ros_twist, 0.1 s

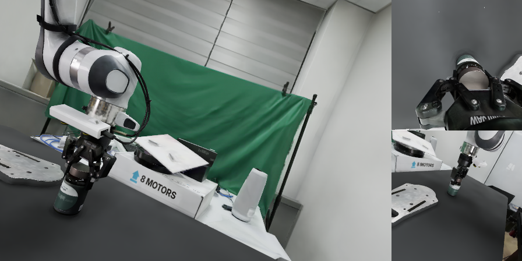R 586 -23 81, 0 0 -100, 4 100 0, 63. Camera 82 -362 327, 98 21 -2, 20 -90 38

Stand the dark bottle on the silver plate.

twist: {linear: {x: -0.001, y: -0.004, z: 0.067}, angular: {x: 0.00, y: 0.00, z: 0.00}}
gripper: {position: 0.024}
